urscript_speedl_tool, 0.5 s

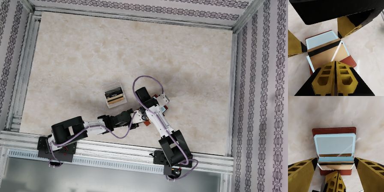R 41 1415 184, 11 99 10, 63 0 -78, 84. L -5 1433 145, 81 56 20, 23 1 -97, 0. Camera 1451, 0 98 18, 100 0 0

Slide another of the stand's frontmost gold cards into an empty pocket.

speedl(in_tool([0.000, 0.000, 0.000, 0.00, 0.00, 0.00]), a=5) # right
rq_move(40) # right
speedl(in_tool([0.027, 0.002, -0.045, -0.02, -0.09, 0.00]), a=5) # left
rq_move(255) # left
